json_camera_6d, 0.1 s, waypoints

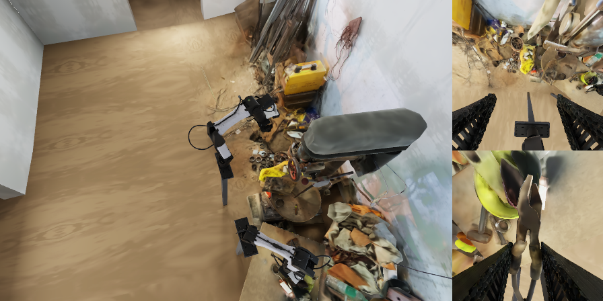R 395 789 1463, 13 60 79, -75 58 -32, 46. L 235 -154 1308, 45 33 83, 29 83 -48, 94. Camera 1599, 0 -50 -87
{"right": {"position": [0.395, 0.789, 1.463], "rotation": [0.653, 0.549, -0.521, -0.747, 0.581, -0.324], "gripper": 0.046}, "left": {"position": [0.235, -0.154, 1.308], "rotation": [0.845, -0.457, -0.278, 0.289, 0.827, -0.483], "gripper": 0.094}}

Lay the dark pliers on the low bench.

{"right": {"position": [0.365, 0.861, 1.468], "rotation": [0.478, 0.618, -0.624, -0.871, 0.427, -0.245], "gripper": 0.000}, "left": {"position": [0.235, -0.154, 1.308], "rotation": [0.845, -0.457, -0.279, 0.288, 0.827, -0.483], "gripper": 0.094}}
